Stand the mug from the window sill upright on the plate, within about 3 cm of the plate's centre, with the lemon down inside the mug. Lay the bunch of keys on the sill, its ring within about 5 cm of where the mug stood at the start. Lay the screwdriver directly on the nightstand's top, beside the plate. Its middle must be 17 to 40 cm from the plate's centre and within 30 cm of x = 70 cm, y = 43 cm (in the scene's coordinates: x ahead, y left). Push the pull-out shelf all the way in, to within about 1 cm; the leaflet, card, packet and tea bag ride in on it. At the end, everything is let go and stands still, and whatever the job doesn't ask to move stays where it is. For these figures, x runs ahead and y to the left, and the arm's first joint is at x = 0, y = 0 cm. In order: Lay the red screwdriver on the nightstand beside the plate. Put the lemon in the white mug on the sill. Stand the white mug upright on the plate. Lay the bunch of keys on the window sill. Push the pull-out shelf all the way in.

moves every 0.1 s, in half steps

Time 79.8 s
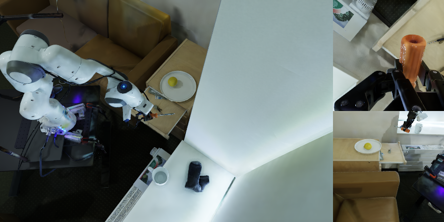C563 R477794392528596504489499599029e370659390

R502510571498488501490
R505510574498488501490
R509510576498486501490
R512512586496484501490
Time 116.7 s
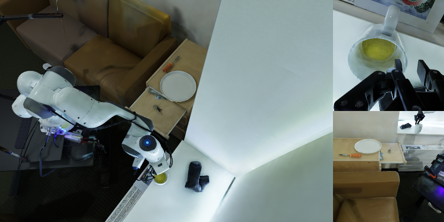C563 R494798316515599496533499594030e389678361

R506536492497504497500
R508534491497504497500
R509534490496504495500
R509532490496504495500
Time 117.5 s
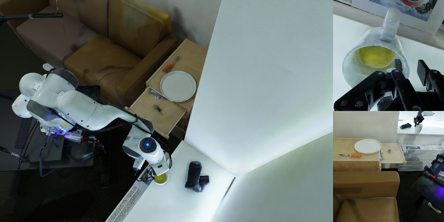C563 R494803316515599496533499594030e390681360

R511510491495504497500
R511510491495504497500
R511510491495504497500
R506510492496504498470
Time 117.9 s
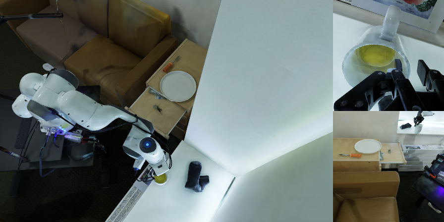C563 R495804316516599495534499594030e391681360

R505508493497502500470
R503504495497500500474
R503500495497500500484
R503500497500500500493
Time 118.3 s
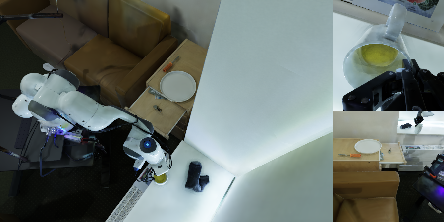C563 R495805315516599494535500594007e391682360

R503500500500500500493
R503500500500500500493
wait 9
R484462521494496502493
R468422540488492505493
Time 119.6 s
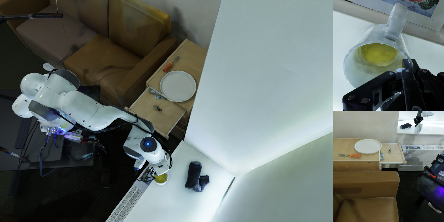C563 R496804315516598493534501594007e391681361

R457416567488488505493
R445416587491486505493
R432426596493486504493
R433444569495490504494
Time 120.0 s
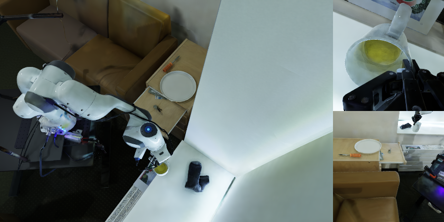C563 R495797328515598490527505596006e388675367

R431458568495490504494
R435466569496486501494
R438472582497484500494
R447472570496488498494
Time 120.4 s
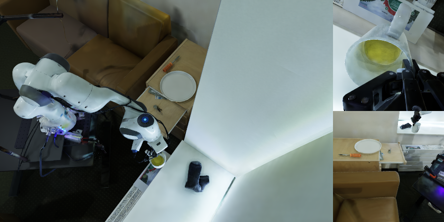C563 R491797336514599490522507597006e385671371

R449470576497486497494
R449468579497484497494
R448468588497482497494
R451468569497486497494
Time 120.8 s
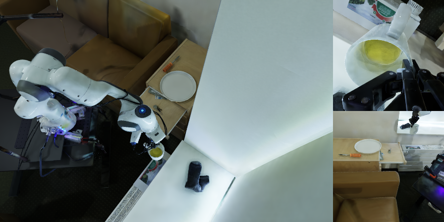C563 R488797348515599491514507599006e382668374

R455468574497486497494
R457470577497486497494
R461472587497484497494
R464472569497488497494
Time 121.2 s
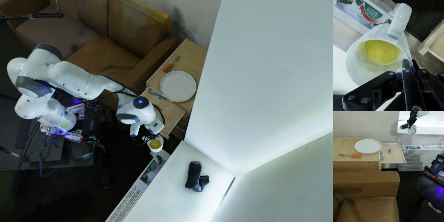C563 R485797360515599492506507600006e380666378

R469472572497488497494
R473472574496488495494
R475472583496486495494
R475472567497488497494
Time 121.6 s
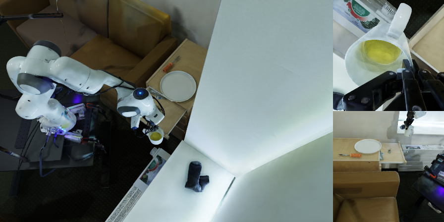C563 R485797374516598493499507600006e380665382

R478474570497490497494
R484474571497488497494
R486474580497488497494
R486476564497490497494
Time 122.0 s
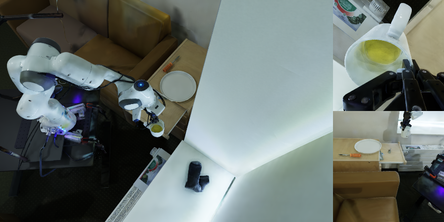C563 R486797387517598494493507600006e380665385

R491478567497490497494
R497480568497490497494
R504482577497488497494
R504482561499492498494
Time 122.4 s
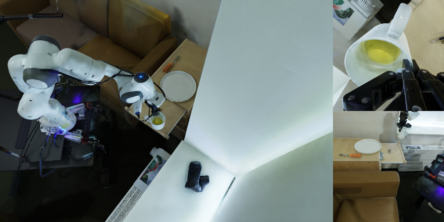C563 R486797398518598495488508599006e381665388

R512486565499492498494
R517488567497490500494
R523488575497490500494
R519488560497492500494
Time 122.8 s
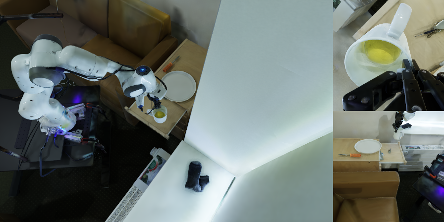C563 R489797410519598496483507598006e384667390

R521488563497492500494
R524488566496492501494
R527488574497490503494
R523486559498492501494
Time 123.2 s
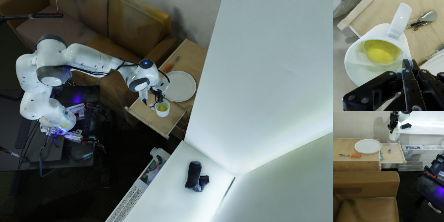C563 R493798421519598496478508597006e387670394

R528486562498492501494
R531488563497492500494
R534488573497492500494
R529488559497494500494
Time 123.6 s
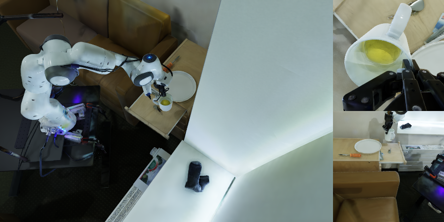C563 R497799432519598497474508596006e391673397

R530488564498494501494
R534486566498492501494
R539486575497490500494
R531484560497492500494
